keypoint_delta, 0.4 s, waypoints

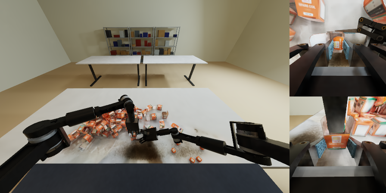R -88 750 342, -92 40 4, 4 0 100, 47. L -93 702 342, 0 100 -1, 100 0 -3, 23. Base. Camera 772, 0 63 78, 100 0 0

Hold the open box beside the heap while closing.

R501502500502501505501501496 L500506500513500500487500501
